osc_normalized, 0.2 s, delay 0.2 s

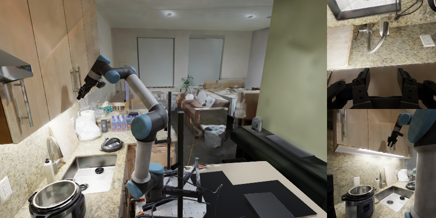R 459 -168 811, 59 -9 -80, 15 99 0, 42. Camera 91 998 1042, -14 -95 -28, -99 15 0

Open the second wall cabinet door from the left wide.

[-0.010, -0.131, 0.115, -0.015, -0.082, -0.018, 0.00]
